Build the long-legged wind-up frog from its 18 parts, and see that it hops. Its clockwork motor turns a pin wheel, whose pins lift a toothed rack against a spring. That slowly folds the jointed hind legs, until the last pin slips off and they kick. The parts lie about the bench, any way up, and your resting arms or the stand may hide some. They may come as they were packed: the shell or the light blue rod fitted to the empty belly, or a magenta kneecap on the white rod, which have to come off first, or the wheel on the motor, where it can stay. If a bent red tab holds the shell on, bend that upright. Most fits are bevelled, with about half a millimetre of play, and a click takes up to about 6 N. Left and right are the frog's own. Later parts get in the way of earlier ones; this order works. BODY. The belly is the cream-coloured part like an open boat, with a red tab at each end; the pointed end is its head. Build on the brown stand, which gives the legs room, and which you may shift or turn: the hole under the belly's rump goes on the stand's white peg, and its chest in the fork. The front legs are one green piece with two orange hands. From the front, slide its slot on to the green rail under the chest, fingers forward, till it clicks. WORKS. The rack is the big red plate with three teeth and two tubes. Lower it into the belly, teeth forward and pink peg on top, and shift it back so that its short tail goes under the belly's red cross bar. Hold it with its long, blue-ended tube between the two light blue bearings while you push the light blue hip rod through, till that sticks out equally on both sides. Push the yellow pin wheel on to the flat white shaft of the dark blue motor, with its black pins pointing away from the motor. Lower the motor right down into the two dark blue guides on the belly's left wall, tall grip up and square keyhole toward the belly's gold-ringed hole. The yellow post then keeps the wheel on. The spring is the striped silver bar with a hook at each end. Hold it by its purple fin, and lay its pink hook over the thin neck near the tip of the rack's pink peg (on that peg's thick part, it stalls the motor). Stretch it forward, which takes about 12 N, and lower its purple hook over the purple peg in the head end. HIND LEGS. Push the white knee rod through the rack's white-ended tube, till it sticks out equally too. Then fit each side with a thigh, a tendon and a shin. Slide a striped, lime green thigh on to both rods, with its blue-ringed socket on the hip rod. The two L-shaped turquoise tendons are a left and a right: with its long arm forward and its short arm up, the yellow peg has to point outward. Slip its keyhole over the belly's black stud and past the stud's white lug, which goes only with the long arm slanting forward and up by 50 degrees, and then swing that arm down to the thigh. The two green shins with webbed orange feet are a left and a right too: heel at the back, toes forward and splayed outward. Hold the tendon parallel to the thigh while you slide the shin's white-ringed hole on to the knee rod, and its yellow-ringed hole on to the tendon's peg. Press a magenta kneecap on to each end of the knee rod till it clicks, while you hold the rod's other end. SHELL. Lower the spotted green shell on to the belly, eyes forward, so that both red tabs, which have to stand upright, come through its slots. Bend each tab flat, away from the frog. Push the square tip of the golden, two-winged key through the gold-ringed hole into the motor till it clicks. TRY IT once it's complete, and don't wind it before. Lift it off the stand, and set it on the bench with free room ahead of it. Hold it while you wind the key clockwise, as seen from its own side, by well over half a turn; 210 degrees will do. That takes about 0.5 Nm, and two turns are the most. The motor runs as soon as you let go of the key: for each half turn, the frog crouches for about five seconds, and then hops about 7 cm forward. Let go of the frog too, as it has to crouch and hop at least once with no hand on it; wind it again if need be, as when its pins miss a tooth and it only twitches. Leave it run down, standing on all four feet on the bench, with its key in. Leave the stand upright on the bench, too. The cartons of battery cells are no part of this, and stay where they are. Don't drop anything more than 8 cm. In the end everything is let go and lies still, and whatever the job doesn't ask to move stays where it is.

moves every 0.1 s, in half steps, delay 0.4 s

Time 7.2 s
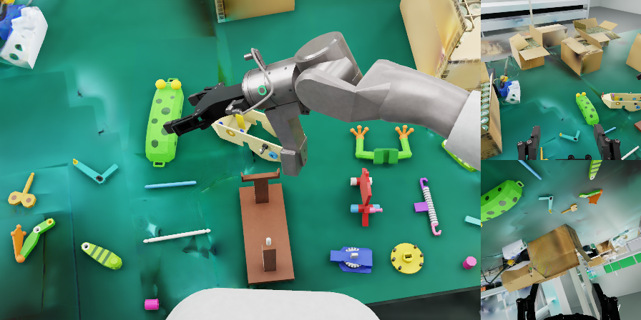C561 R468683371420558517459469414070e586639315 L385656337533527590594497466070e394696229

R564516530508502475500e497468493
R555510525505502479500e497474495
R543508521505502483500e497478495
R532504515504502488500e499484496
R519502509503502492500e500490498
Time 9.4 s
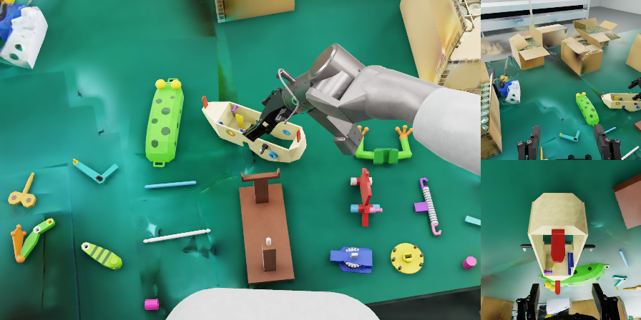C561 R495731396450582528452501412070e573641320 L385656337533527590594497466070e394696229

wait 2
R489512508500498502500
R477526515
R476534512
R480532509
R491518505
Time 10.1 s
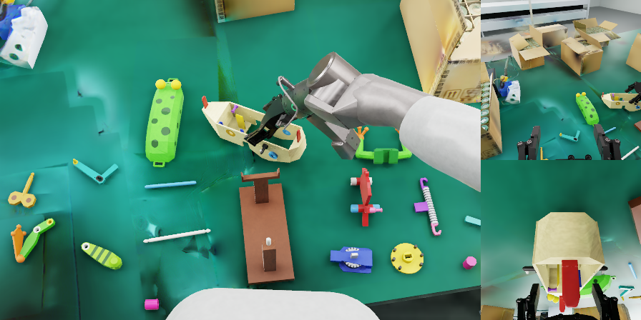C561 R495735397450582527452500412070e569646320 L385656337533527590594497466070e394696229

R498508502
R502502500502500500478
R502502500502500500478
R502502498500500500486
R502502498498500500489
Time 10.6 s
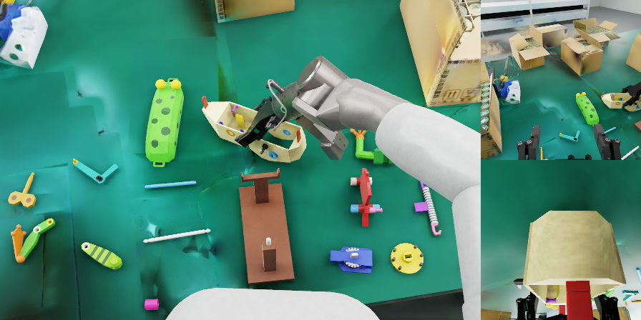C561 R490740400449582527453500412070e562651321 L385656337533527590594497466070e394696229

R502502500500500500489
R502502500500500500489
hold
hold
hold
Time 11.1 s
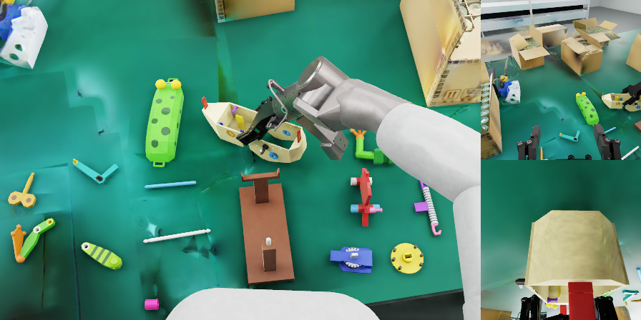C561 R490740400449581527453500412060e562651321 L385656337533527590594497466070e394696229

hold
R500472500
R500442500
R499416504
R497408506
R498402488506514503490
R501396470506526503490
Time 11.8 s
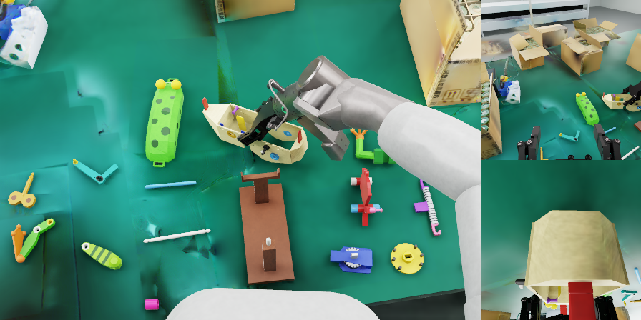C561 R491738399449582526453499412060e564650321 L385656337533527590594497466070e394696229

R501394441505534505490
R500400435507540505490
R498434449505522505490
R496446449505524505490
R504462464504526503490
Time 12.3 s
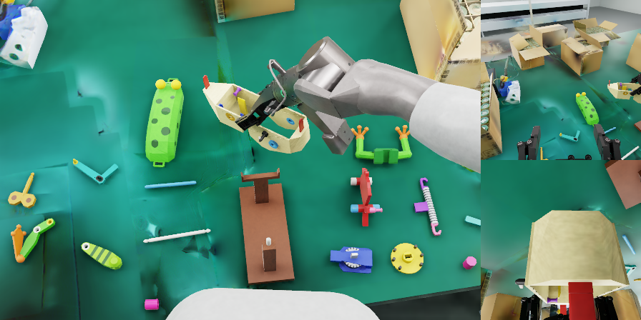C561 R493715393455581538437501422060e576638319 L385656337533527590594497466070e394696229

R495450439505532505490
R502462460506526503490
R500458433506534503490
R513452417507558505490
R502476393507558505490
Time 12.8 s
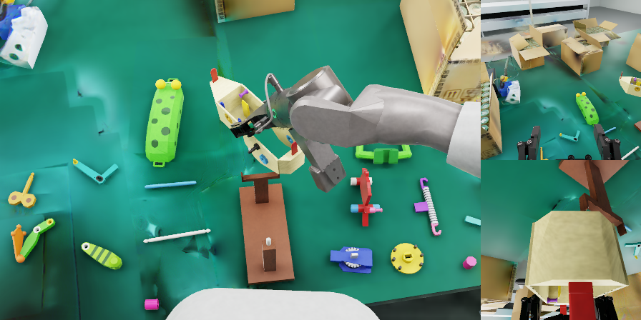C561 R494704382464579550420502440060e587635315 L385656337533527590594497466070e394696229

R500508395506554503490
R494542432502528502490e443470517
R494550475502506498490
R502530498
R500508500e492492501
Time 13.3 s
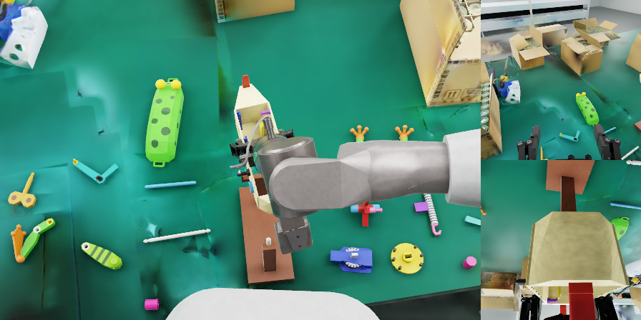C561 R497699360492575565401500488060e584634316 L385656337533527590594497466070e394696229

R497496504e496486499
R499492504
R500494502
R500494502
R500496502
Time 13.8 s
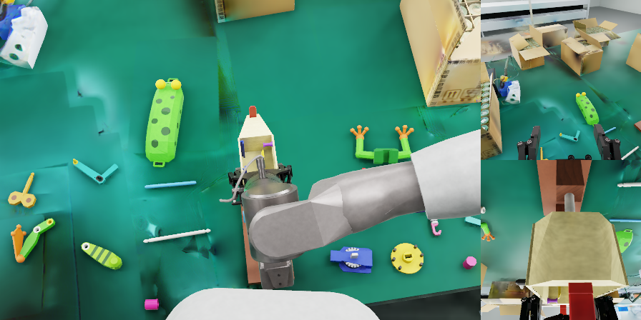C561 R497706357494575566400500491060e578631318 L385656337533527590594497466070e394696229

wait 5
R501506504
R505512509
R505510507e496482497
R504506503e494480497
R501498504
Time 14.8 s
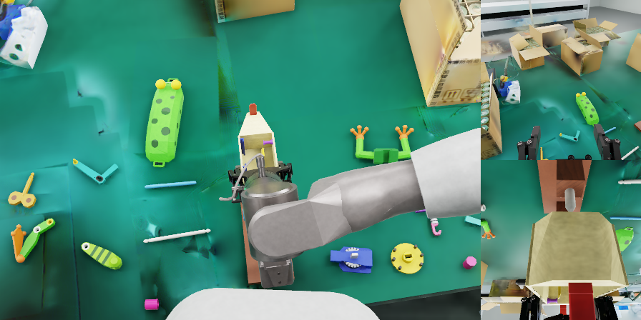C561 R496705357494575566400500491060e577630318 L385656337533527590594497466070e394696229

hold
hold
hold
R500504500
R500506500
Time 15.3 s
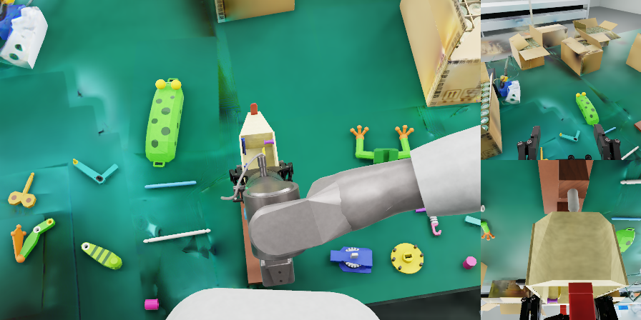C561 R497706358494575566400500491060e576628317 L385656337533527590594497466070e394696229

R500508500e486470496
R500508500e481458495
R501502504
R502504502
R502506500e484474496
R500506500e481466493
R500504502
R500506502
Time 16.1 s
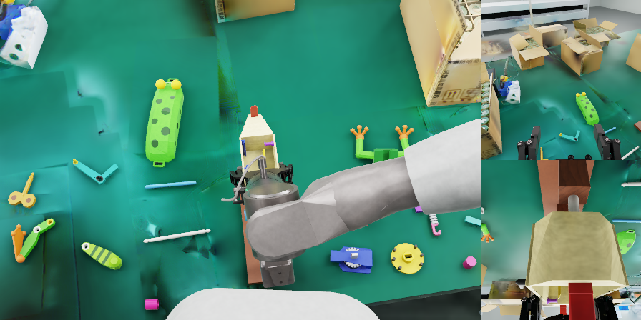C561 R497708358494575566400500491060e574623317 L385656337533527590594497466070e394696229

R502506500
R500506500e484478496
R500508500e481474493
R500504502
R502506500
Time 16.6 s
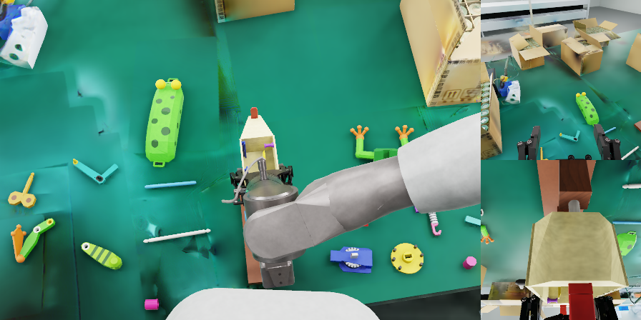C561 R497710358494575566400500491060e571619316 L385656337533527590594497466070e394696229

R502506500
R500508500e488490498
R500508500e488488498
R502506502
R502506500
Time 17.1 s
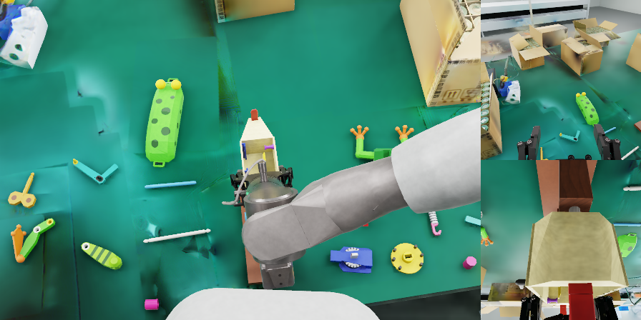C561 R497711358494575566400500491060e568617316 L385656337533527590594497466070e394696229

R500504500
hold
hold
hold
L500500502e500500502
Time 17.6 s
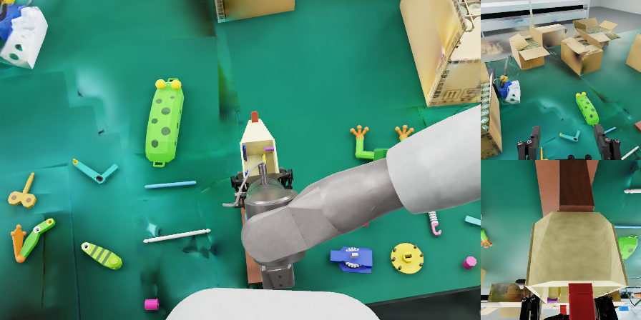C561 R497712358494575566400500491060e567616316 L385656337533527590594497466070e394696229

L500502510502500502500e499500504
L501502520503500507500e496500510
L503504531503502509500e494500515
L506502541504502511500e491498521
L508502550506502513500e492498525
L511502558508502515500e489498529
L516500565509502518500e489496533
L521498572511504520500e489494535
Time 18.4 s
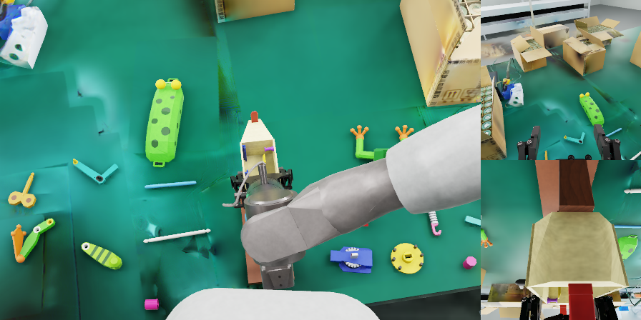C561 R497712358494575566400500491060e567616316 L385657342532527591594502466070e393696231

L529496577513506522500e486492538
L536492582514504524500e486490540
L544488584516504525500e485488542
L554482583518506527500e485486544
L562480582522508528500e485482544
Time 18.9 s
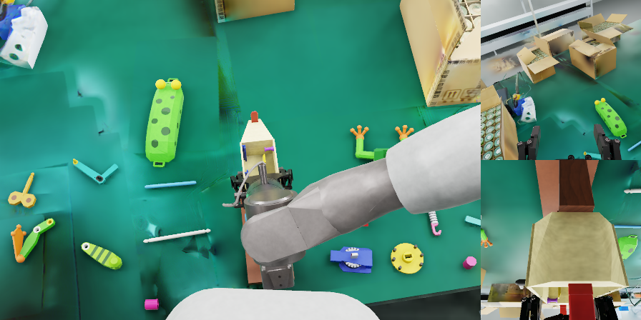C561 R497712358494575566400500491060e567616316 L388657358529524593592520466070e391695239

L571476578524510528500e485480544
L578480573524510528500e485478542
L587476566526512528500e483474542
L593478555528514529500e484472540
L598480546530514527500e484470538
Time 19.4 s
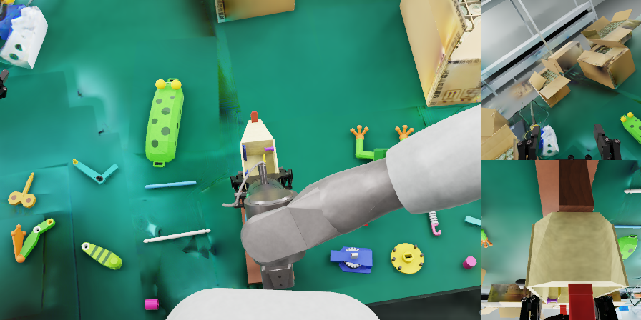C561 R497712358494575566400500491060e567616316 L401652381528512595581550470070e387691250

L602486536529516525500e484468536
L606492522529518525500e484466536
L604496510529520523500e485464532
L601506499527522520500e486462528
L595516490526524518500e486462526
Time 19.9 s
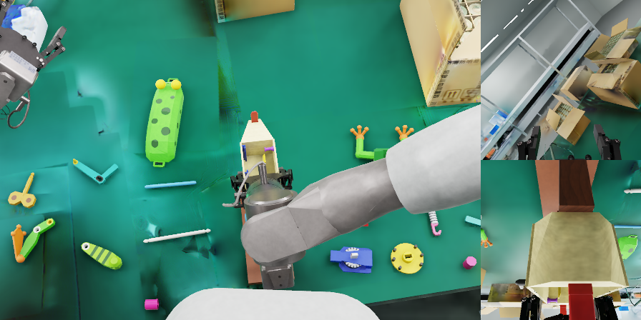C561 R497712358494575566400500491060e567616316 L422646393536496593565573478070e383685259

L586526479524526518500e486462522
L576534469520526515500e487462518
L563538461519524511500e486462514
L551544455515524508500e486462510
L540550452511526508500e489462508
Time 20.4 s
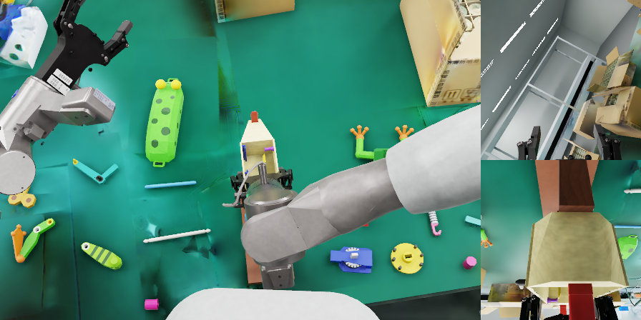C561 R497712358494575566400500491060e567616316 L447647393555481581547588489070e380676266

L526550449507524507500e489464506
L514550450503522505500e490466502
L504548450502522502500e490468500
L493548452498520502500e492472499
L485544453496516499500e490474496
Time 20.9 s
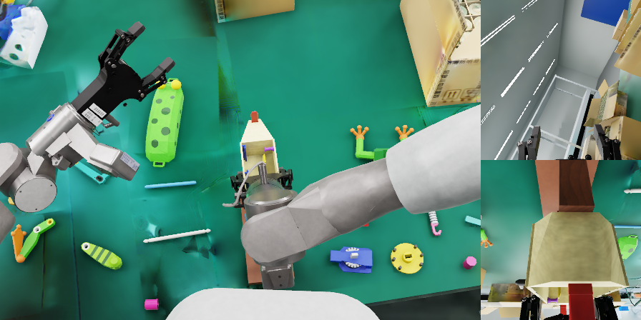C561 R497712358494575566400500491060e567616316 L462657380575475561537592492070e377666269

L481540455496514497500e492474497
L478538460494514499500e492478497
L475532466492512499500e495480495
L474526470492510497500e495482495
L476522472492508497500e495486495
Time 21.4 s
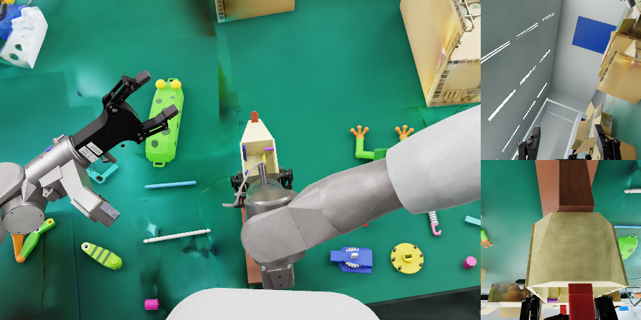C561 R497712358494575566400500491060e567616316 L462667368584474548537592486070e374660268

L477518478494504497500e495488493
L480514483496504499500e497490495
L488510488496504499500e498492498
L491504495e498496498
L496502499e498498498
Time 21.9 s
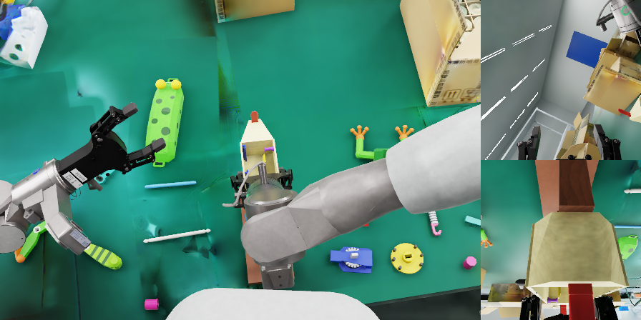C561 R497712358494575566400500491060e567616316 L456674359587474541538590477070e373656268

hold
hold
hold
hold
R502502500500500500514 L539500498500500500490
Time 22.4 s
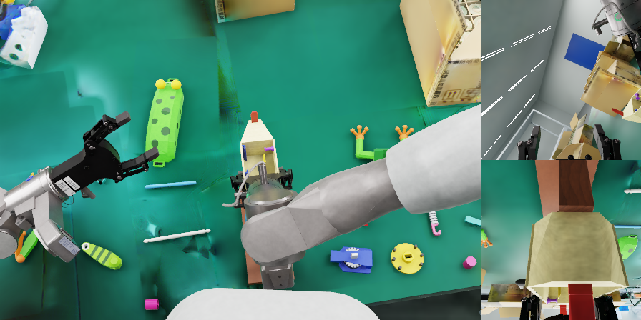C561 R497712358494575566400500491060e567616316 L454676357588474540538589474070e373655267

R502502500500500500512 L580500494500500500490
R503482482500500500509 L605498488498502498484
R504460462 L603496490498502498490
R512440463 L603498490500502500485
R522432473506502503500e524440463 L603500490500502500490
R550424506514506504500e540436454 L603500488498502498490
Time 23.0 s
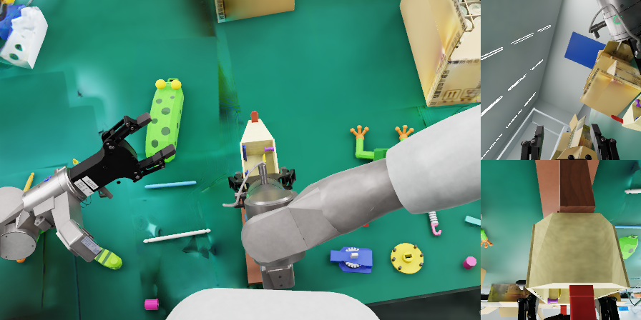C561 R497712358495575566400501491069e567615315 L463676357587474541538589475060e374656269

R570422531518506501500 L603500488498502498495
R584422543520510503500 L603500488
R583424541520510503500 L601500489
R553470522501512506472 L560498491
R519506511486512512472 L524506488
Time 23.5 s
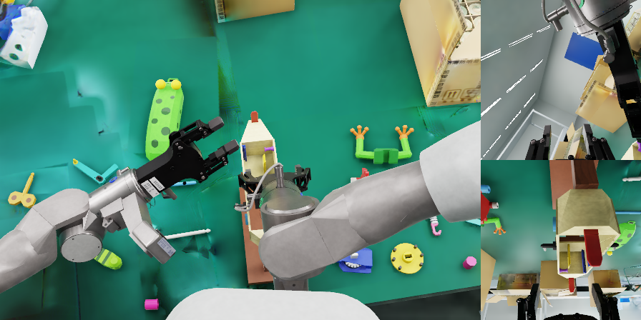C561 R506695355496570572400499494070e575604308 L491676356587474541538589475040e379660279

R477546494473510516477 L507510491
R476540488480504509492 L505504495
R481518491493498503500 L505500495
R492498497 L505498493
R496498499 L505500495
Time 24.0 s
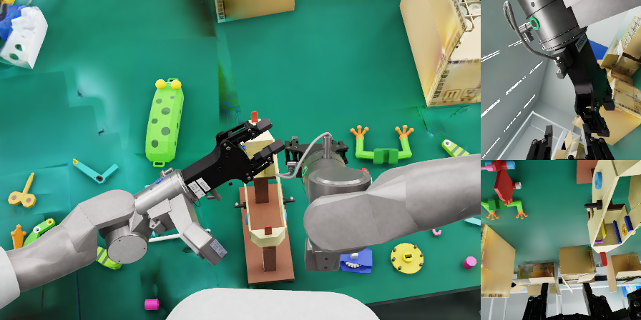C561 R517692359499572569400493506041e587602301 L503676355587474541538589475038e385664286

R496498499 L505500497
R496496499 L503502496
R496496499 L503502496
R496496499
R498498502
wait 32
R531504499
R561510495500502502500
R588538508490520513500
R590564520482534526500 L495498505
R592580534477546533500e583592485 L495498505
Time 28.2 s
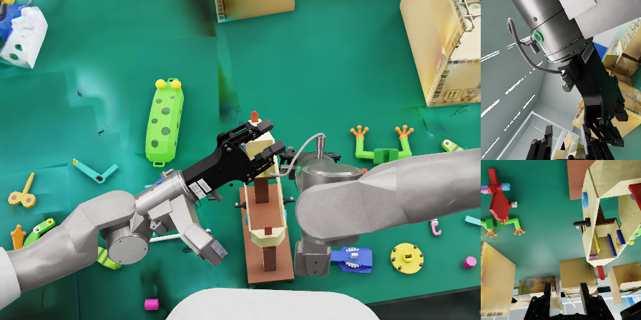C561 R515695358497574567400492505037e588605303 L503675355587474541539589475038e385664286

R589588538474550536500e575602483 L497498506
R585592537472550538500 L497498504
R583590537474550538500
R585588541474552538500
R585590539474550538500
